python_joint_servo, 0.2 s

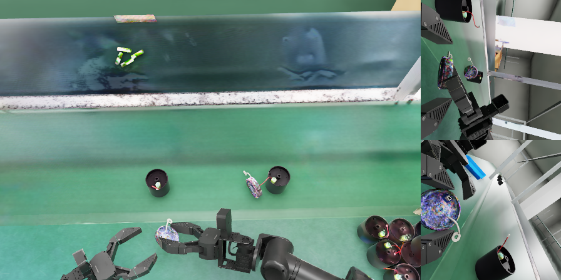R joints -20 -36 58 -116 -72 18 -2, 347 153 97, 28 92 -26, 69 -38 -61, 73. L joints 42 52 6 -113 49 -18 -43, 322 195 122, 54 -84 -8, -82 -54 18, 93. Camera 59 23 1210, 48 -1 -88, -3 -100 0
right.servo_j([-0.351, -0.624, 1.004, -2.019, -1.255, 0.313, -0.028])
right.gripper.move(0.073)
left.servo_j([0.735, 0.913, 0.100, -1.965, 0.849, -0.310, -0.743])
left.gripper.move(0.093)

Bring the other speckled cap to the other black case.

right.servo_j([-0.334, -0.611, 0.983, -1.983, -1.309, 0.287, 0.034])
right.gripper.move(0.060)
left.gripper.move(0.094)
